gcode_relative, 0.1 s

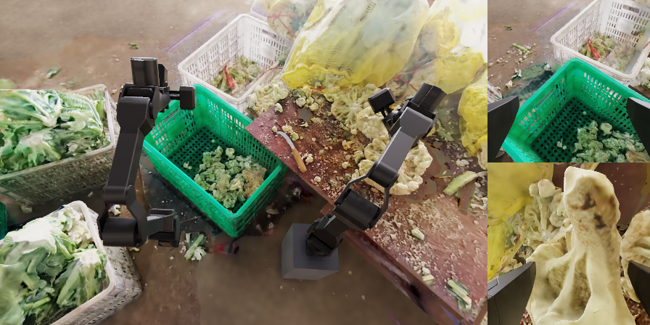R 352 -417 206, 66 -11 -74, -65 -58 -49, 67. L 353 240 280, 77 3 -64, 2 -100 -3, 86. Camera -196 -13 931, 46 3 -89, 6 -100 0

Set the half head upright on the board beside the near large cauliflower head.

T1 G91 G1 X-6.1 Y13.4 Z-9.2 A0.0 B-0.1 C-0.4 S28.5
